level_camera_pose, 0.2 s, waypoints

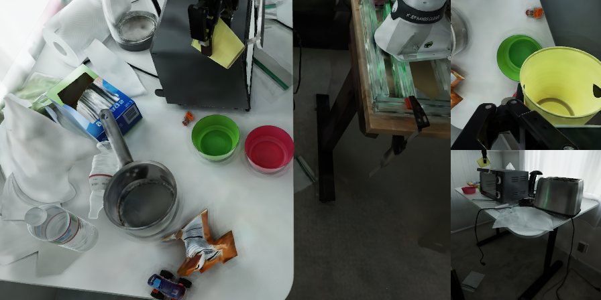R -25 411 459, -3 99 -17, 46 16 87, 72. Camera 663, -1 88 47, 100 2 0
R494603365497599483546516587072

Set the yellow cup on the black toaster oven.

R495598374515597480550510586033
